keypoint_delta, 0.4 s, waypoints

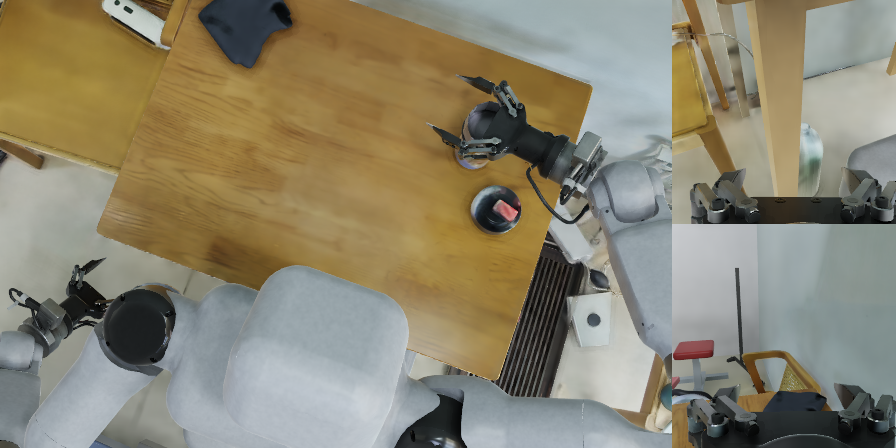R 166 1134 362, -84 18 52, 52 0 85, 87. L -445 1598 142, 45 69 57, 77 3 -64, 88. Camera 2171, 0 99 15, 100 0 0

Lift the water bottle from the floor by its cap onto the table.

R500500500497500496502500504 L623622408471481572443486506
